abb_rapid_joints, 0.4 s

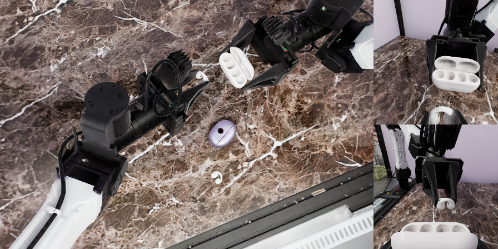R joints 32 112 52 59 -72 1, 299 -60 180, -16 99 0, 99 16 -2, 68. L joints -41 98 55 26 32 4, 302 11 189, 25 -93 -26, -95 -29 10, 26. Camera 135 98 757, 18 -7 -98, -37 -93 0
T_ROB_R: MoveAbsJ [32.3,111.7,52.4,58.6,-72.0,0.6], vmax, fine, tool0;
T_ROB_R: g_MoveTo 68.1;
T_ROB_L: MoveAbsJ [-41.4,97.8,54.7,25.6,32.0,4.0], vmax, fine, tool0;
T_ROB_L: g_MoveTo 25.9;

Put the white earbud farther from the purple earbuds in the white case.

T_ROB_R: g_MoveTo 27.1;
T_ROB_L: MoveAbsJ [-42.1,98.1,56.9,29.5,32.2,5.0], vmax, fine, tool0;
T_ROB_L: g_MoveTo 22.1;
